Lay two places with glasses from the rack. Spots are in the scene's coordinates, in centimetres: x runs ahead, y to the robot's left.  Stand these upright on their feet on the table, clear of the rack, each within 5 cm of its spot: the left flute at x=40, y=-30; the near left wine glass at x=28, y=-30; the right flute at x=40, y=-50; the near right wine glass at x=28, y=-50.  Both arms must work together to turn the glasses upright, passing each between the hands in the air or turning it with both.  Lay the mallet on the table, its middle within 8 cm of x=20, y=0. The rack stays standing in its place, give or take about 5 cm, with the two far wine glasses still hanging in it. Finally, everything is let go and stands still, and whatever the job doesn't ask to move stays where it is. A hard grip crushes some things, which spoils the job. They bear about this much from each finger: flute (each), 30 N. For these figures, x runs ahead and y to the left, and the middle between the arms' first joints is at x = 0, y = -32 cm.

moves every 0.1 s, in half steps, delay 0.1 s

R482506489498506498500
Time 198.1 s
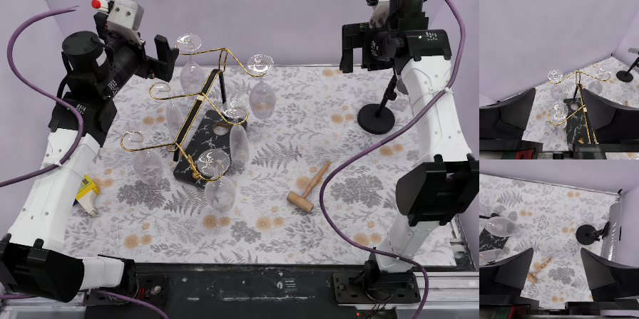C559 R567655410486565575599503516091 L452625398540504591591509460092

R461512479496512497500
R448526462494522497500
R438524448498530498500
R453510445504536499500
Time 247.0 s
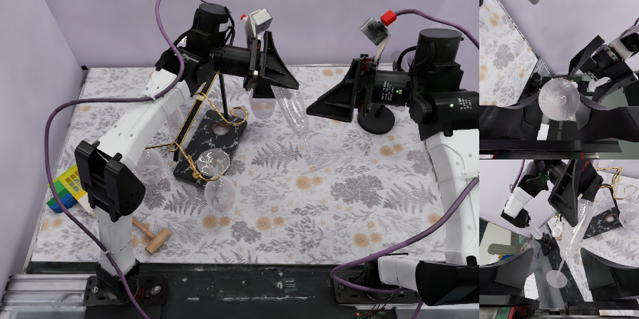C559 R529627356408521534540553575090 L524638374597524499522409464050

R495490493554512461500 L547590545545478530500
R497490493552512460500 L544598552545476532500
R499490496552512460500 L545604557545476534500
R498490498552510460500 L546610559542476536500
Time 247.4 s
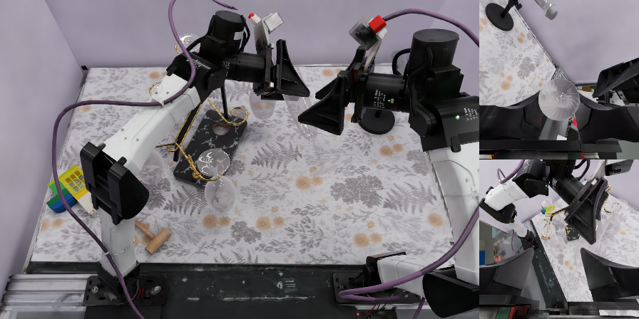C559 R526624353412526541547527584090 L529644378593533516536422448050

R500492498552510458500 L546618561542476538500
R502488498554510459500 L545626565540476540500
R504488501554510459500 L541628566539476541500
R506486501556510459500 L541622568542476540500
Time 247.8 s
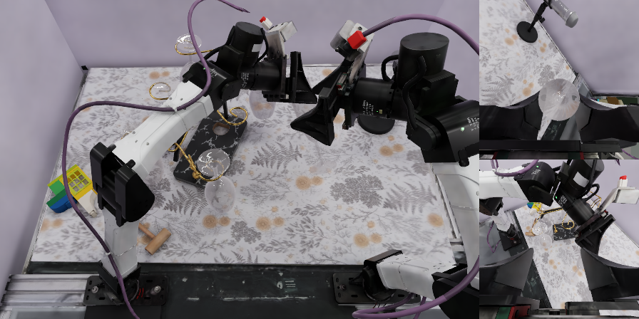C559 R523623351416530546549503587090 L533653382586542530551437441050

R508482501556510459500 L539614568544478538500
R508480503556508459500 L537608565546478539500
R509478506556510459500 L535606565548478539500
R511478508556510459500 L534604563548478539500
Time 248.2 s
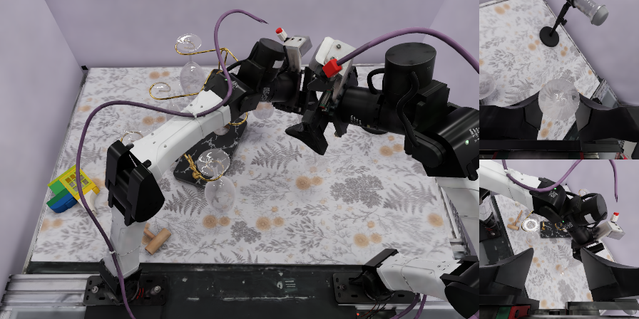C559 R520621348420532551545474586090 L537665387574549545566459437050

R511478506556510459500 L530604560546478539500
R513476506556510459500 L526602557546478539500
R515472507558512459500 L531594556543478534500
R515468509558512459500 L535586553537480531500
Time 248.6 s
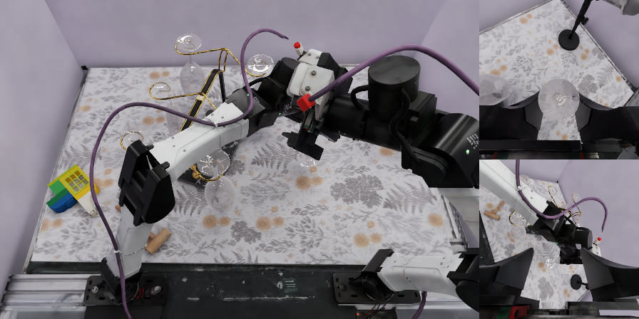C559 R518620347425533557536447577090 L540676392561551560576483437050

R515468509558512461500 L547570553529486521500
R517466509558514461500 L558552553520490514500
R514464511556514461500 L549524545515494505500
R510464510556514461500 L533510530512496502500
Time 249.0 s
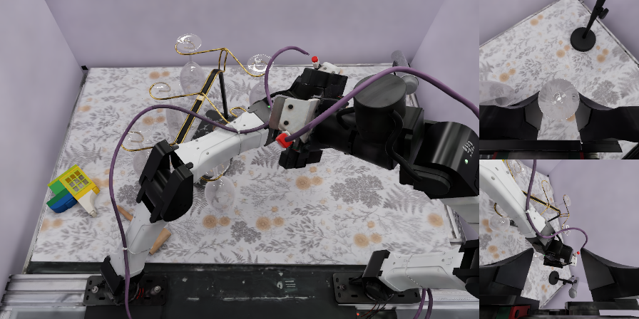C559 R516617344430532564520423560090 L546685399552549570581498441050

R508464512556514461500 L516516513507498505500
R504466511556514461500 L513520506505500505500
R503466509556514461500 L513524506503500505500
R501470508554516459500 L513526504503500505500
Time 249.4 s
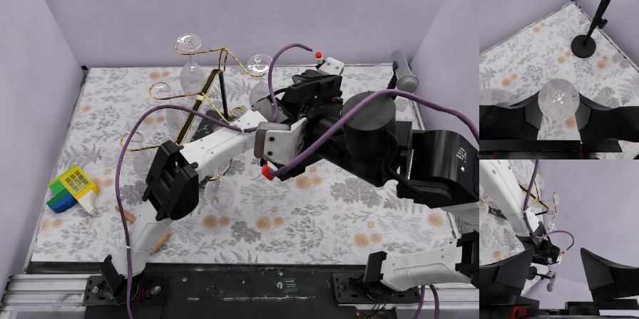C559 R516614343435528570507410543090 L546683400552548571581499442050

R499474506550516458500 L513524504
R499478506545516461500 L511520504
R501482506538516466500 L509508504
R503484505536516470500 L505492505
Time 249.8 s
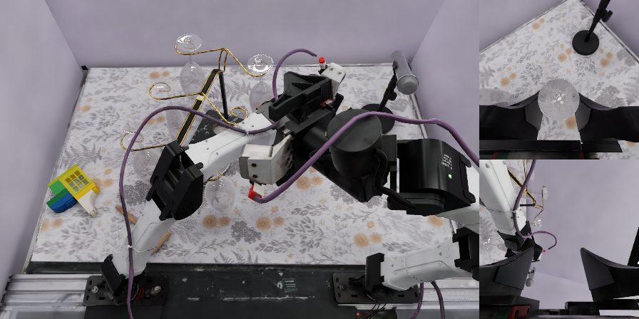C559 R514610342441523577489403521090 L548689400550551570581502441050

R504482503533514471500 L503482505503500494500
R500484500532514471500 L503482505
R500488500527512476500 L502488502
R502494502519512483500 L500492502
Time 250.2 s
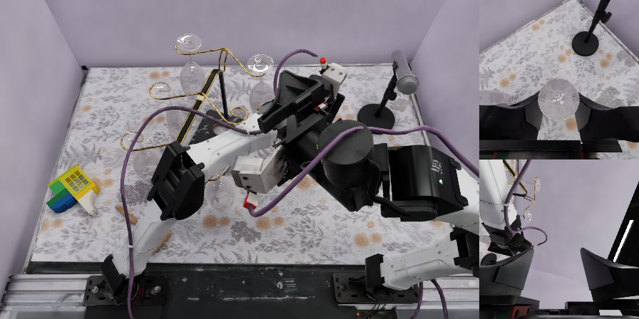C559 R513607341445519581478403508090 L548687400551549571581501441050

R503498505512510490500 L498496500
R505498505509510494500 L498496500
R504500503507508495500
R502502502505508497500
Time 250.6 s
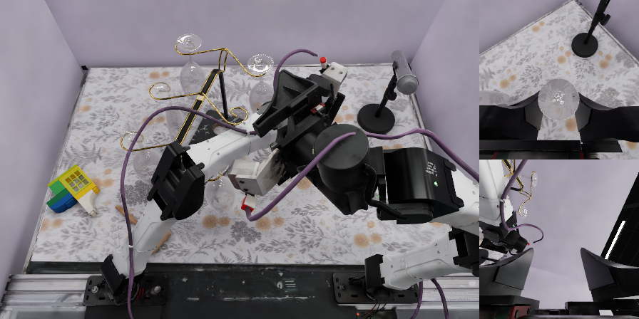C559 R513607341447517583475403505090 L548687401551548571581501441050

R502504502503506496500
R502504502
hold
hold
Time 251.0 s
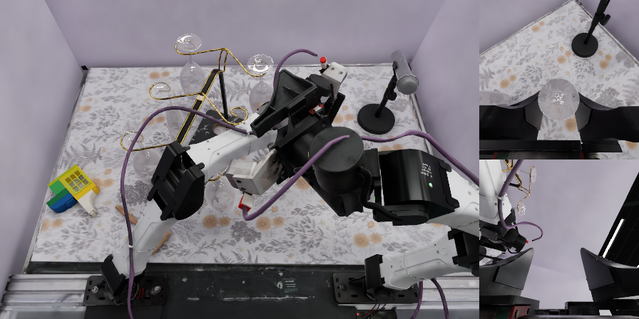C559 R514607342449517585474403504090 L548687401551548571581501441050

hold
hold
hold
R497524493501500492500 L498500498
R494548487503500482500 L496502497
